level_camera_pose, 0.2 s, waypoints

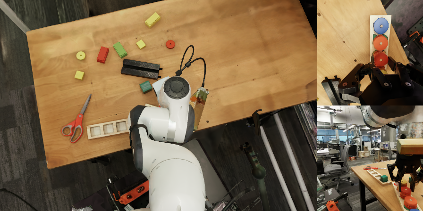R 42 1071 243, 0 100 0, -30 0 -95, 37. Camera 1118, 0 97 26, 100 0 0
R510768311500600500470500405037

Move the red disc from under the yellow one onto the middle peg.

R510768311500600500470500405072
